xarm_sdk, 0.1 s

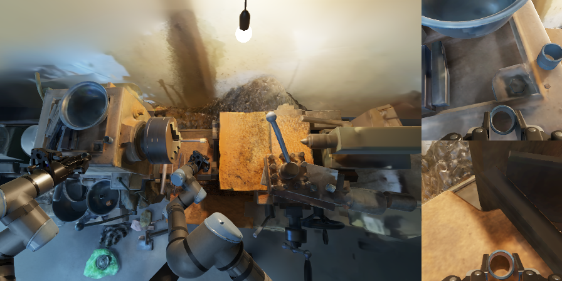R 714 15 -205, 45 -31 -84, -58 -82 0, 29. L 633 410 317, 54 -9 -84, -17 -98 0, 29. Camera 521 -160 1051, 24 11 -97, 3 -99 -11
right.set_servo_cartesian([714.2, 14.7, -205.4, -179.9, -33.2, -35.3])
right.set_gripper_position(280)
left.set_servo_cartesian([633.3, 410.5, 317.1, -179.9, -33.0, -10.0])
left.set_gripper_position(282)

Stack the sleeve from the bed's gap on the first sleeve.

right.set_servo_cartesian([712.6, 15.2, -193.6, -179.9, -33.2, -35.3])
right.set_gripper_position(0)
left.set_servo_cartesian([633.3, 410.5, 317.1, -180.0, -32.9, -10.0])
left.set_gripper_position(488)
